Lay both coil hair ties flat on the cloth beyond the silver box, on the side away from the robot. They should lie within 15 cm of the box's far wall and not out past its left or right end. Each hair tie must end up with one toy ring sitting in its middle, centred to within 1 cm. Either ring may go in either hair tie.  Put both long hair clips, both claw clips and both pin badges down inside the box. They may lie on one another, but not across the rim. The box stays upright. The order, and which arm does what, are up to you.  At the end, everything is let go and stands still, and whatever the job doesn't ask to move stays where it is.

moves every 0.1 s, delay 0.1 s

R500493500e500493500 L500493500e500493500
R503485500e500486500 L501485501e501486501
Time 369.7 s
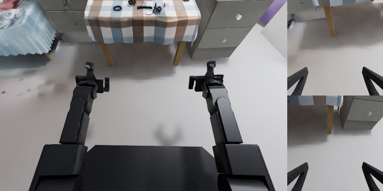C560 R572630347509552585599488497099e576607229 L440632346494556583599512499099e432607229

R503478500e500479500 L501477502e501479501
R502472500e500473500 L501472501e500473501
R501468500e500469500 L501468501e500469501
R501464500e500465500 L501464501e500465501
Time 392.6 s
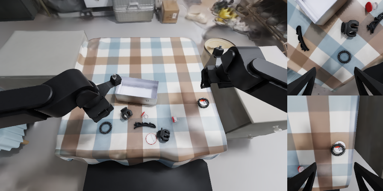C561 R570611322501599512600500497068e627560272 L465610298502599512566508425069e389555276

R505515494495508500500 L493516485495502503500
R508512501497513500500 L498516492496501500500
R506514501497512500500 L496519489495500500500
R502518497496510501500e496501504 L495519490495500501500e502497504
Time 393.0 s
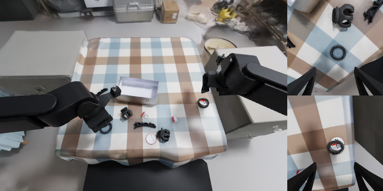C561 R573617320502600506598499482068e627560272 L464617292502600506564504424069e389553277

R499518496495509502500e495500506 L495516491495500501500e502494507
R502514499496507499500 L494512497497500502500
R501506505499506500500 L496507501
R497506504500503501500 L497507501
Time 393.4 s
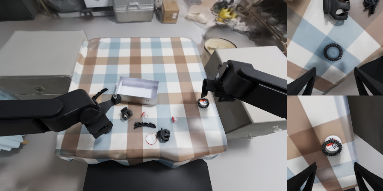C561 R574623317501600500595499470068e626561272 L463623289502600501564500423069e389553278

R497506503 L498508499e503496507
R497510499e497499504 L498509499e504495508
R496509499e497497506 L498506500
R499506502 L499505503
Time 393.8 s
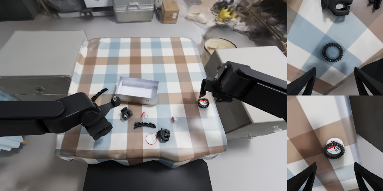C561 R573626317499600499595500468068e625562272 L462626287501600500564499423069e390553279

R500502507 L501506503
R500501506 L501505501
R498500504 L502503500
R497499504 L503501499
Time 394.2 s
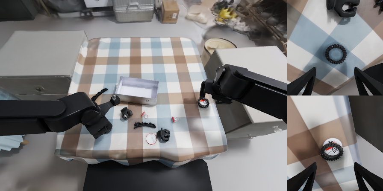C561 R574628317501600499595499468068e625562272 L461627289501600501565500424069e390553279

R497499504 L503501500
R497499503 L503501499
R497499503 L503501500
R498499503 L503501499
R499499503
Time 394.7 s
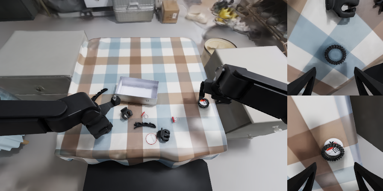C561 R574628317501600499595499468068e625562273 L462627289501600501565500424069e390553279

R499498502
R499498502
R500497502
R500498502
R500498501
